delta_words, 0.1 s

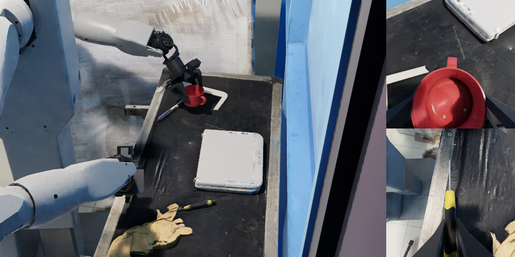R -184 1072 1097, 0 82 57, 100 -1 1, 14. L 4 1073 1566, 53 69 -48, -67 0 -74, 74. Camera 1139, 0 62 79, 100 0 0

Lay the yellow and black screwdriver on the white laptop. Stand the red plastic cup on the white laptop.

R left 1 up 1 near 2 tipaway 0 close 14 L right 2 up 11 away 1 tipaway 0 close 12
